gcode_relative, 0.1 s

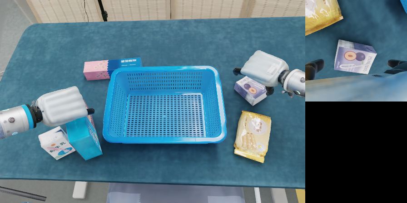R 470 -231 98, 15 0 -99, 60 79 9, 98, tips -12 72 136, -19 157 139, -24 80 87, -36 83 68, -53 81 63. L 304 282 145, 18 13 -98, 45 -89 -4, 47, tips 3 90 122, 19 131 142, 23 75 89, 35 81 71, 51 82 61. Camera 3 -1 712, 53 10 -84, 8 -99 -7

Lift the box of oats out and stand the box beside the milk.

T1 G91 G1 X2.9 Y-2.1 Z-4.8 A0.2 B1.2 C-1.9 S103.8
T2 G91 G1 X0.2 Y0.4 Z-6.2 A0.0 B0.0 C0.0 S0.0
